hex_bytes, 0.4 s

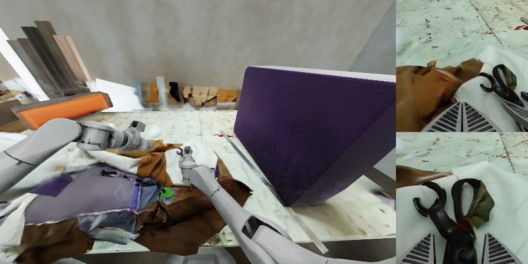R -87 625 580, -14 60 79, 99 7 13, 62. L -260 437 513, 17 70 69, 97 0 -25, 0. Base. Camera 711, 0 55 83, 100 0 0

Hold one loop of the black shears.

8638187C47ED8037EF770800800800800800800FFF800800800
